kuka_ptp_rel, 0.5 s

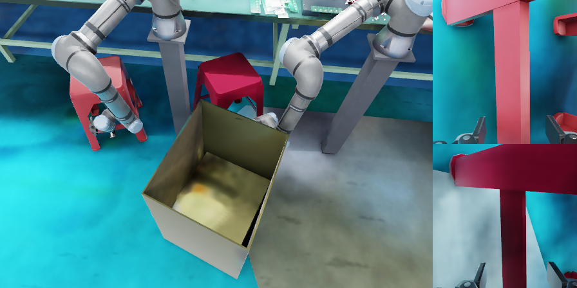R joints 31 -209 -49 -13 55 1, -44 150 153, 49 29 -82, 72 40 57, 66. L joints 53 -202 -80 -8 61 38, -107 884 164, 52 21 -83, 78 28 56, 66. Camera -1091 153 1555, 56 5 -83, 11 -99 1

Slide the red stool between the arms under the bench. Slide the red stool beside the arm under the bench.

R: PTP_REL {A1 -0.38, A2 -1.15, A3 2.00, A4 -0.58, A5 0.00, A6 -0.47}
R: GRIP(66.6)
L: PTP_REL {A1 -0.15, A2 -0.35, A3 0.34, A4 0.10, A5 -0.05, A6 -0.17}
L: GRIP(66.6)
